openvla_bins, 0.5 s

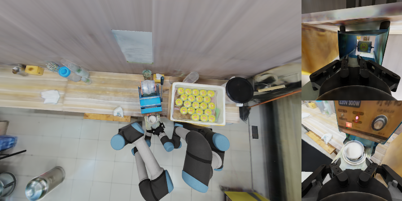R 49 255 999, -36 -45 81, 84 -53 8, 85. L 20 228 1136, 24 -97 9, -97 -24 5, 30. Camera 1280, -1 -15 -99

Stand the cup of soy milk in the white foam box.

128 128 128 128 128 128 254 128 128 128 128 128 128 90
